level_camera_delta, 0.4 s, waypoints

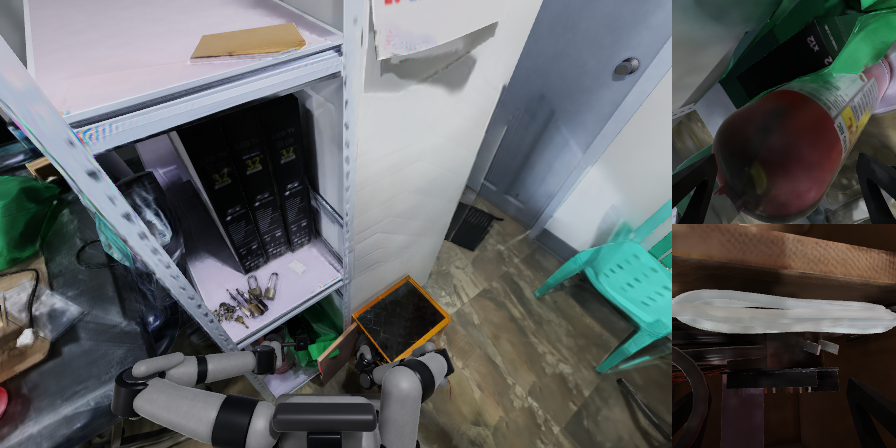R 158 1293 461, 51 62 59, -76 0 65, 86. L -213 1056 392, -2 82 58, -3 57 -82, 89. Camera 1579, -1 76 64, 100 2 0

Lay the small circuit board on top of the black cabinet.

R501506505500499500501
